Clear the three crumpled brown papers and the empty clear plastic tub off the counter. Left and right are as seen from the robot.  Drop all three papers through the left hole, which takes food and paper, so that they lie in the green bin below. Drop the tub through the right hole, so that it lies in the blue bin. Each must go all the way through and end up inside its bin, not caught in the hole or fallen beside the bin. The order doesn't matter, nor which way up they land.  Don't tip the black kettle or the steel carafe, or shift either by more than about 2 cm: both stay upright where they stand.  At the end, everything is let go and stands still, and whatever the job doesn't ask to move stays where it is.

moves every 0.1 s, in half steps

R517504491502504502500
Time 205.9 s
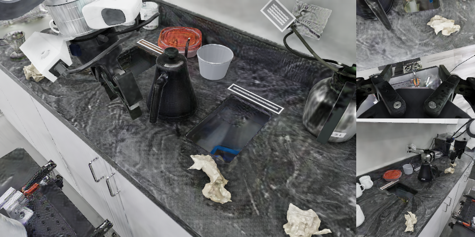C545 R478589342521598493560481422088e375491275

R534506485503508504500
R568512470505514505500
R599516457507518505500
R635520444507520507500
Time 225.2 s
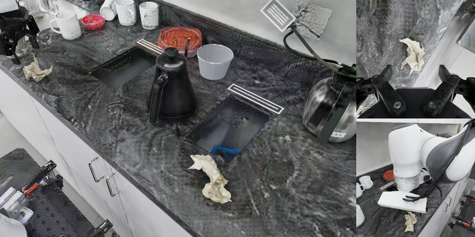C545 R385617427499600499475499403088e404490328

R502582502
R505582507
R505576509
R504562512
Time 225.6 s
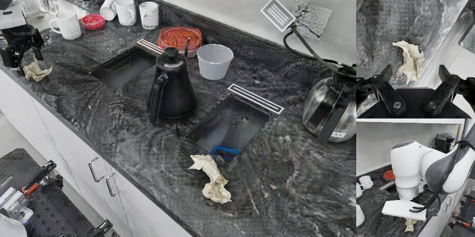C545 R385627426498600498475497403088e406492334

R502550512503502495500
R501532510503502495500
R502520512505502495500
R502510514506502497500
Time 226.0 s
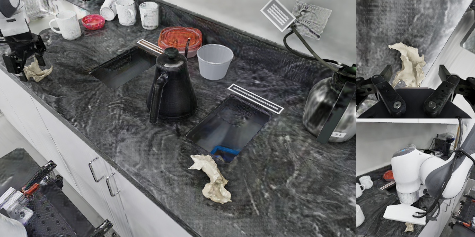C545 R385631426498600497475496403088e407494337

R502508514506502497500
R502508514506502497500
R502508514506502497500
R501508510
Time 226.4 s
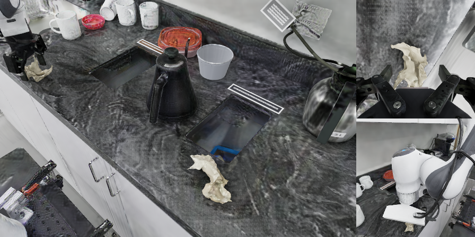C545 R385631427499600499474498403088e407494337

R501506506
R500504502
hold
hold
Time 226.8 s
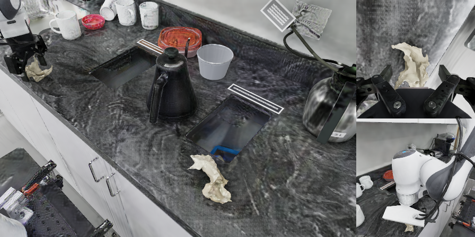C545 R385632428500600499474499403088e407495338

hold
R500498500500500500460
R500498500500500500460
R500498500500500500460
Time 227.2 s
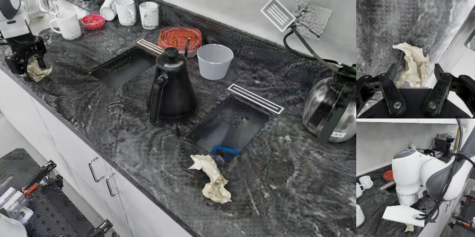C545 R385632428500600499474499403069e407495338

R500498500500500500460
R500498500500500500460
R500498500500500500460
R500498500500500500460
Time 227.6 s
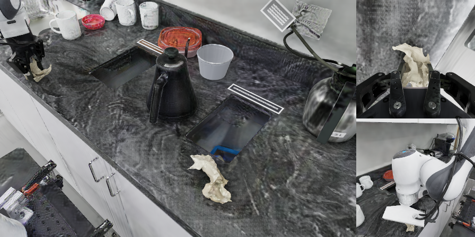C545 R385632428500600500474499403045e407494337

R500498500500500500460
R506478501500500498460
R510456503500498498490
R538432509502494498490
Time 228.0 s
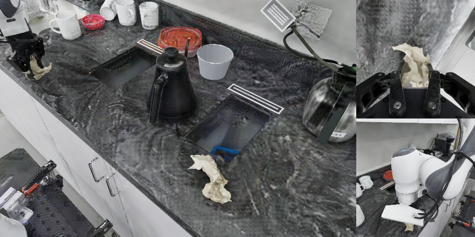C545 R386630429500600501474501403045e407494336

R565414513501490496490
R610418522501486496490
R642430528500482498490
R660456533500478498490
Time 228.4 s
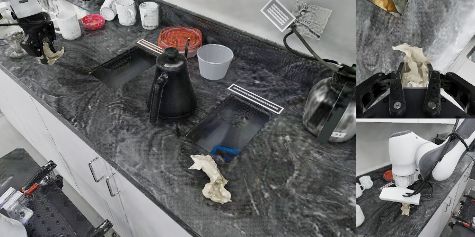C545 R398620434504600504479504402045e407491332

R665476539500476498490
R664496543501468496490
R661510549501460494490
R660524558501460494490
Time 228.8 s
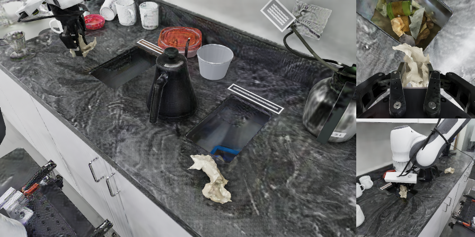C545 R428616440507599507494507400045e414493333

R659534566501464496490
R651548567501470496490
R643558568502474498490
R620570563502478498490
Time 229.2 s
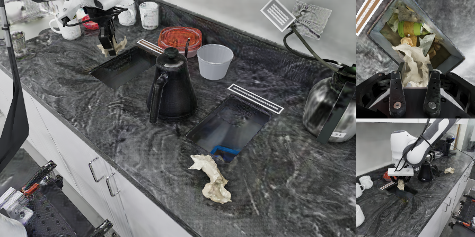C545 R451621448510599509507509401045e423499340

R601576558500482500490
R574580550500484500490
R553580543500488500490
R533568534500490500490
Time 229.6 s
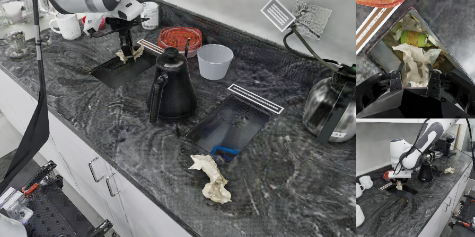C545 R462631453510599510513508401045e429507348

R522558525500492500490
R515536518500492500490
R510520513500494500490
R507510509
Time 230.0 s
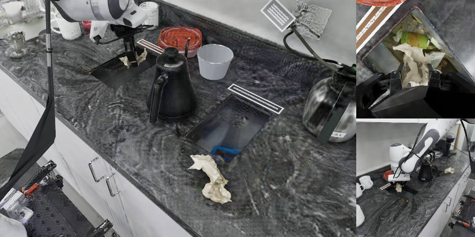C545 R464637455510599510514508401045e432511351

R507504505
R505504503
R504506501
R504506501
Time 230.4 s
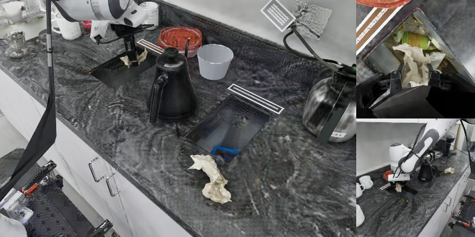C545 R464637456510599510515508402045e432512351

R504506501
R502504502
hold
hold
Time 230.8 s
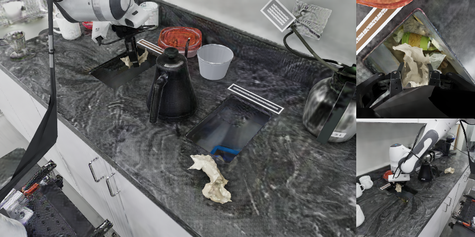C545 R465637456510599510516508402045e432512352

hold
hold
R498498498500500502534
R498498498500500502534
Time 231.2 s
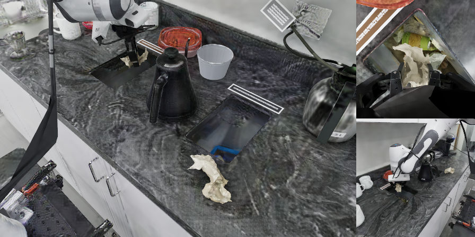C545 R465637456510599510516508402049e432512352

R498498498500500502534
R498498498500500502525
R498498498500500502516
R498498498500500502506
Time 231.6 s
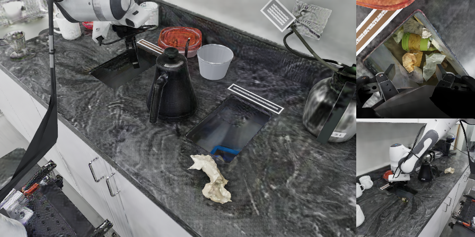C545 R465637456510599510517508402079e432512352

R496498499
R496498499
R496500499
hold
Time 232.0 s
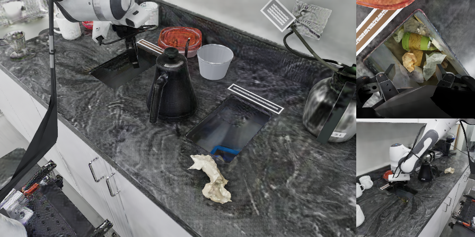C545 R465637456509599510516509402079e432512352

hold
hold
hold
R504478497500502498473
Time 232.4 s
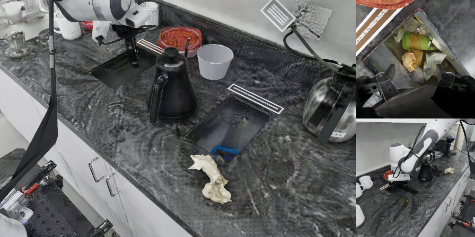C545 R465637456509599510516509402077e432512351

R508456497499502494473
R528428498496502486477
R548406495491502479488
R578400495485504466500
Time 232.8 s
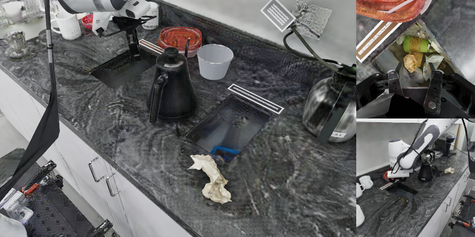C545 R468629456513599509517507402052e431510350

R600404495483504454500
R615424501483506452500
R624444506483506456500
R631464511483504464500
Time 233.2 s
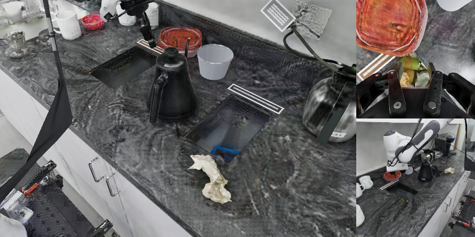C545 R481618455530595503517497402052e428508350

R640478518482504472500
R645490521481502479500
R645496523481498483500
R644498517484498486500
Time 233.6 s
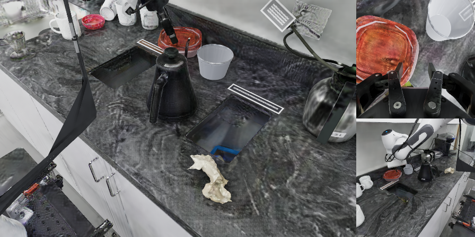C545 R503614455539592494515487402052e432516354

R643498508486500488500
R629498495490504489500
R613498486495506491500
R589502487497506490500
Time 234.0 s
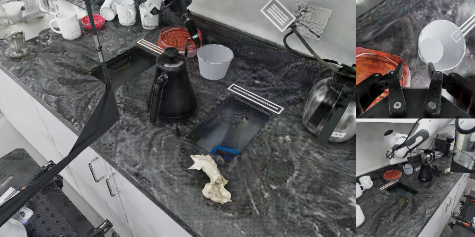C545 R521614452541590490513483402052e439523357

R569504490497504492500
R542502498497502492500
R525502504497500494500
R513500508497500494500
